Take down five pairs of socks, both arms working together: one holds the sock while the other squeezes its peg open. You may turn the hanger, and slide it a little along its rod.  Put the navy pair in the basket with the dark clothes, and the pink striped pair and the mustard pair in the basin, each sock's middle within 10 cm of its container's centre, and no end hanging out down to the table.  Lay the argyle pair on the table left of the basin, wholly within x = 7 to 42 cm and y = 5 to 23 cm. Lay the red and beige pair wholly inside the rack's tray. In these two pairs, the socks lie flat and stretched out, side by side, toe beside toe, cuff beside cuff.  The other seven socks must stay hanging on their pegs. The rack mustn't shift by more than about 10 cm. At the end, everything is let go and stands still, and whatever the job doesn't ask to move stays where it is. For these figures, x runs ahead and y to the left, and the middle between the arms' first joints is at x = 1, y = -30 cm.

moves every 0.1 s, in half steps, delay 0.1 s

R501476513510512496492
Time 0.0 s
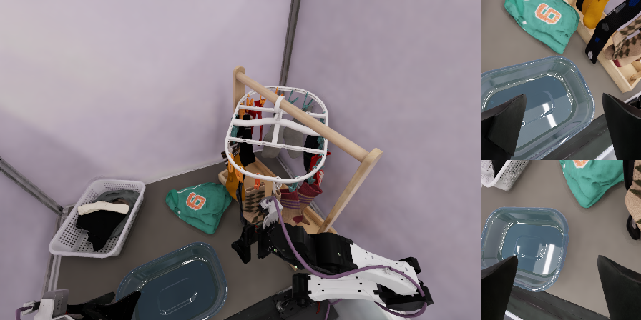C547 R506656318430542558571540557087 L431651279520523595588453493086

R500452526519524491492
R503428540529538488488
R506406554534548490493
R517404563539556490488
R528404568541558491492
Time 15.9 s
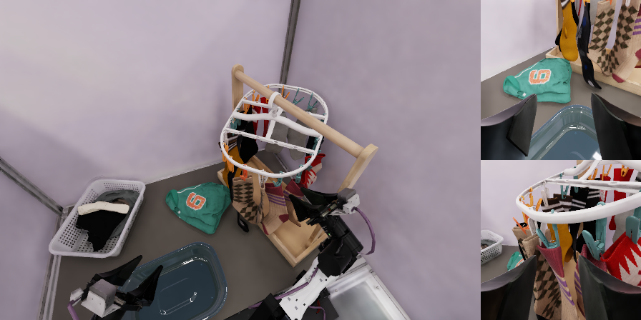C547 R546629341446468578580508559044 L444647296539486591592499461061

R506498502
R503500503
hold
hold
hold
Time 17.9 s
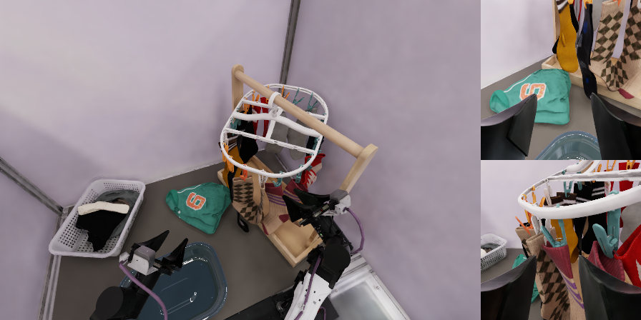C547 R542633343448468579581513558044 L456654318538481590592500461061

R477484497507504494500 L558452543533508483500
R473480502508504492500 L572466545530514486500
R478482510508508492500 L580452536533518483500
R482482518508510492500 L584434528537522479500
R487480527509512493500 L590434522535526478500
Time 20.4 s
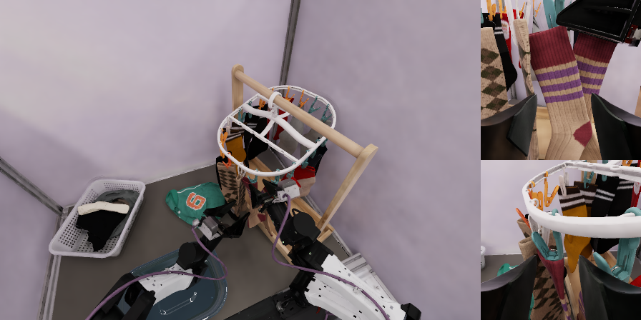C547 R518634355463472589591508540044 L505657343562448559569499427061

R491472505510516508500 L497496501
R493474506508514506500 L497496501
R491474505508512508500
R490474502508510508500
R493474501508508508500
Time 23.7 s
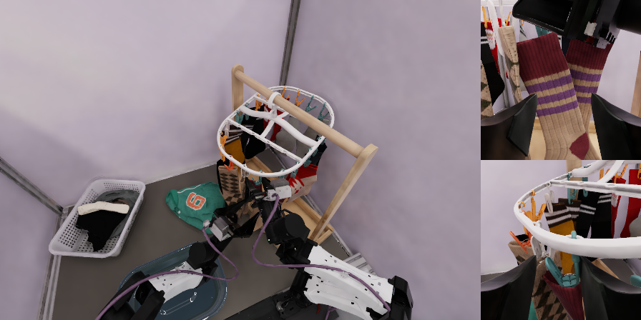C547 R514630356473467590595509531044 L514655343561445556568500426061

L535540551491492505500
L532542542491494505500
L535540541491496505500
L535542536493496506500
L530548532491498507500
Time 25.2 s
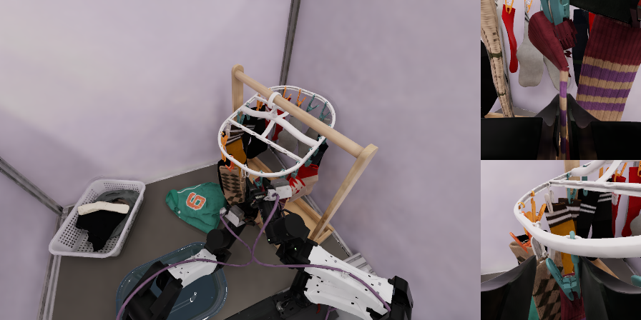C547 R515631356474467591595509530044 L523660355559448561571499430005

L504504495
L503502497
L503502497
L503502497
L503502497
L496504498
L490504498
L488506497
L484508498
L477508497
L475508498
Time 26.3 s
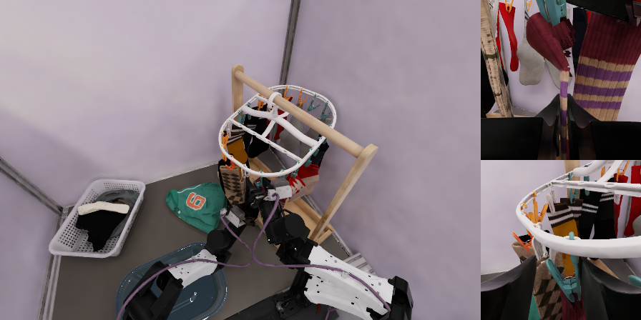C547 R515631356474467591595509530044 L523660354560447561571499429005

L476506501
L480504500
L481502503
L481500503
L481500503
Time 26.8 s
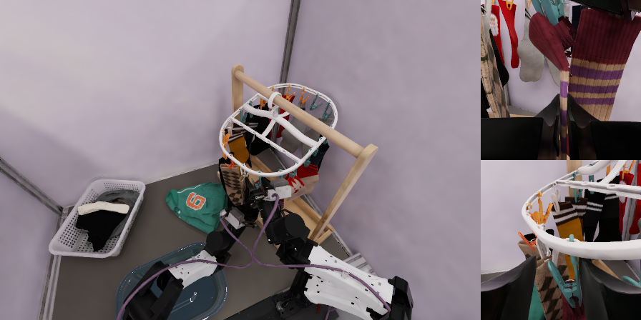C547 R514630356473467590595509531044 L522661354560447560570500429005

L481500503
L487498501
R504500500 L494498500
R504500500 L501496498
R504500502 L501496498
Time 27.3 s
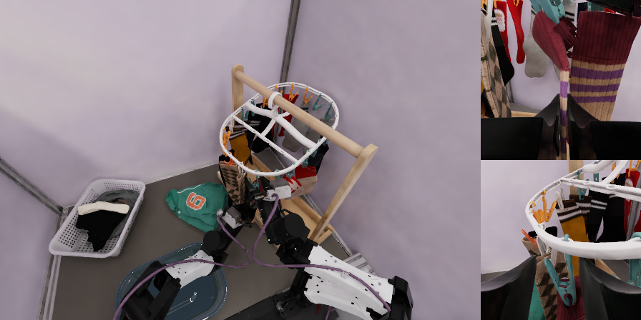C547 R514631356472467590594508532044 L520661354560448561571499429004

R506500502 L501496498
R506500502 L501496498
R504500500 L503496499
L501496498
hold
R504500502 L500496500
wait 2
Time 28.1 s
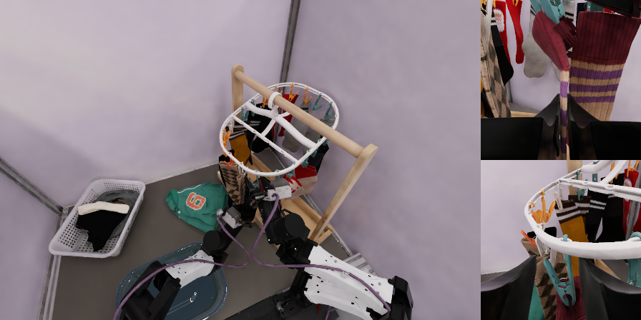C547 R515630356473467590595509531044 L520661354560448561570499429004

L497496501
L497496501
hold
hold
hold
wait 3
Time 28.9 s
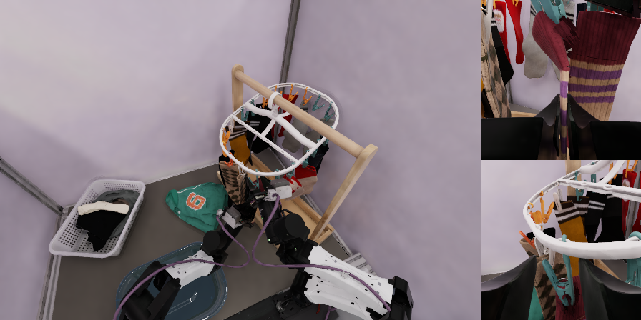C547 R515630356474467591595509531044 L520661354560448561570499429004

hold
hold
hold
hold
hold
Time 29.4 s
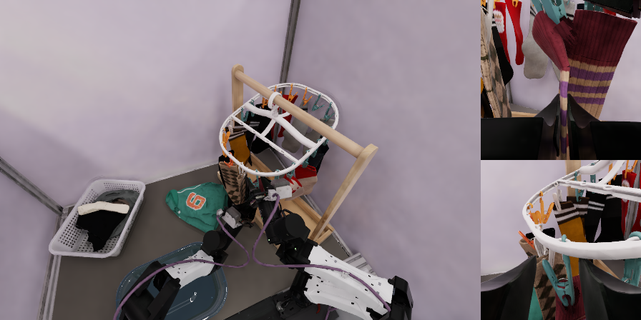C547 R515630356474467591595509531044 L520661354560448561570499429004

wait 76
R498504504
R497508507
R495514511
R493516512
R496516514
R499512508
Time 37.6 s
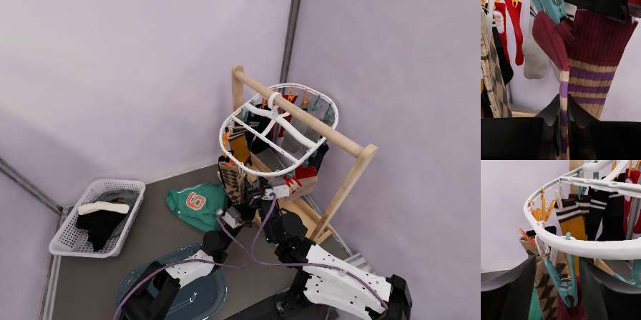C547 R513632357472468591595508532044 L520661354560448561570499429004

R502506505
R504502502500502504468
R504502502500502504468
R502504501501500503476
R496508498499498502495
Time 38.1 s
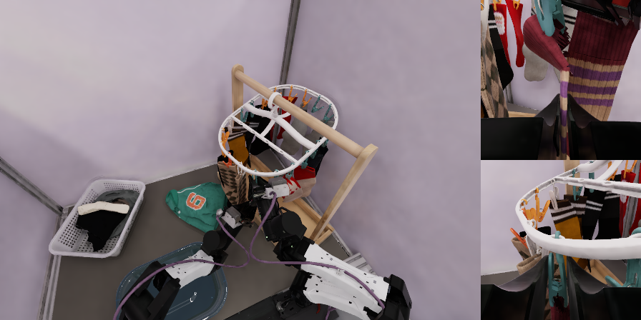C547 R514632358474467591595508530017 L520661354560448561571499429004

R498510499
R498510499
R498510499498500499506
R498510499
R497510501
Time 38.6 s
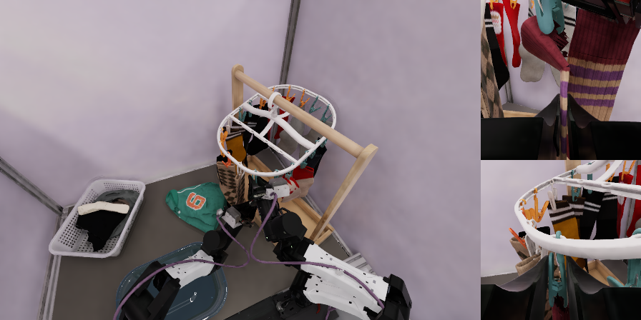C547 R514632358474465590595509530017 L520661354560448561571499429004

R497510501
R497510501
R497510501
R499510502
R497510501
R497510501
R497508501
R497508501
R497508501
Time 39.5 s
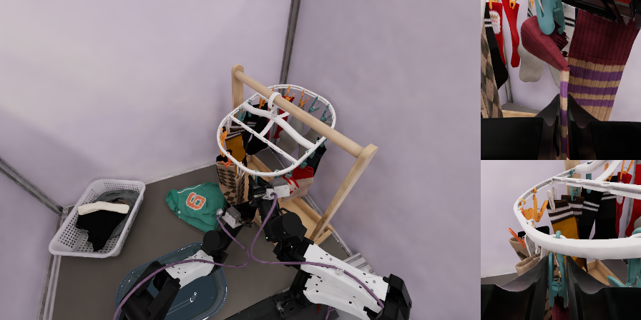C547 R514632358475465590595510530017 L520661354560448561571499429004

R497508501
R497508501
R497508501
R497508501
R497508501
R497506501
R497506501
R496500498 L500506500
R494496493 L499512497
R493490491 L497518497
R494482489 L495524496
R493482491 L476520475
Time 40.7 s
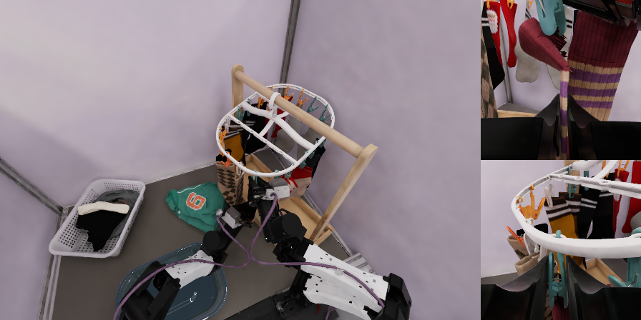C547 R514632358476467591595511529016 L520661354560448561571499429004

R496480494 L458514456
R495482496 L441504439499500502496
R495482496 L449470451506500496496
R495482496 L443446450509496493496
R495482496 L435450453506494496496
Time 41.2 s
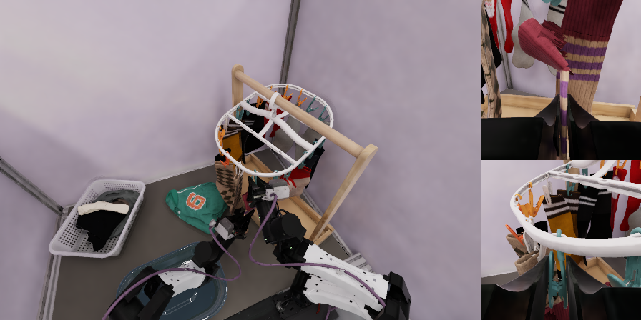C547 R514632357476467591595512529016 L513664345562451561570499429004

R495482496 L425470447497492501496
R495482496502498496525 L418462453495486502496
R495482496502498496525 L417456459494482504496
R499478497503498497520 L419462466489480506496
R513458501510502506500 L441488486488482508496
